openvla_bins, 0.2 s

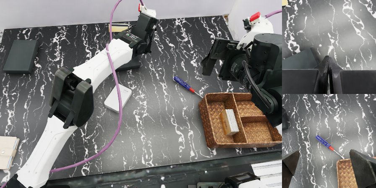R 233 -93 573, -7 -56 83, 99 8 14, 90. L 9 -204 823, 12 -39 91, 98 18 -5, 0. Camera 708, 6 -46 -89

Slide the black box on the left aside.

128 128 128 128 128 128 253 129 128 129 128 128 128 0
